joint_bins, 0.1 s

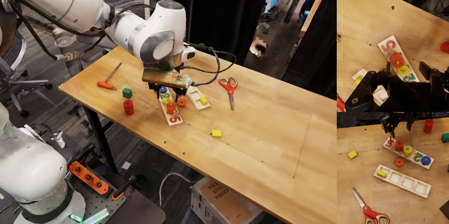R joints 13 -4 -18 -138 0 133 -31, 478 -32 95, -1 1 -100, -45 89 1, 60. Camera 20 -427 698, 50 43 -75, 65 -76 0

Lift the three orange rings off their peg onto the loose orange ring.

128 129 128 129 128 127 128 188
